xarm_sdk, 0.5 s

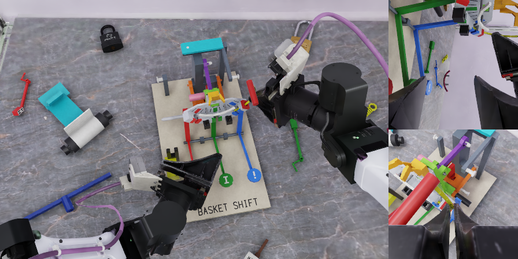R 385 -106 211, 62 70 -34, 74 -67 -2, 4. L 264 -18 141, 92 -34 -21, 15 -17 97, 60. Camera 5 6 868, 42 1 -91, 0 -100 -1
right.set_servo_cartesian([385.0, -106.4, 211.3, -176.2, -70.1, 44.5])
right.set_gripper_position(42)
left.set_servo_cartesian([263.8, -18.1, 141.4, 101.9, -6.0, 68.3])
left.set_gripper_position(577)

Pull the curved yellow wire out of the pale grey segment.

right.set_servo_cartesian([381.4, -110.1, 238.9, -206.8, -59.0, 71.6])
right.set_gripper_position(0)
left.set_servo_cartesian([263.9, -18.1, 141.5, 101.9, -5.9, 68.3])
